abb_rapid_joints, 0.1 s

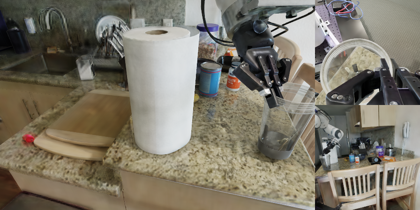R joints -40 15 56 -102 18 75 38, 394 201 162, -69 27 -67, 36 93 2, 10. Camera 258 589 369, 69 -50 -53, -60 -80 -3
MoveAbsJ [-39.7,15.5,56.3,-102.5,17.6,74.7,38.0], vmax, fine, tool0;
g_MoveTo 9.6;

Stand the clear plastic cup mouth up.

MoveAbsJ [-38.0,17.7,55.9,-102.2,15.5,76.2,39.6], vmax, fine, tool0;
g_MoveTo 0.0;
